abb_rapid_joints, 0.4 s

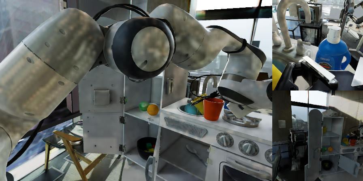R joints -38 42 2 -74 85 134 71, 782 -412 507, 91 24 -35, 26 -97 1, 88. Camera -79 -350 712, 86 46 -23, 48 -88 4
MoveAbsJ [-38.1,41.5,2.3,-74.0,84.6,133.9,71.5], vmax, fine, tool0;
g_MoveTo 87.6;

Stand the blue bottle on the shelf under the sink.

MoveAbsJ [-37.3,42.2,2.0,-72.9,84.1,136.1,73.5], vmax, fine, tool0;
g_MoveTo 47.6;
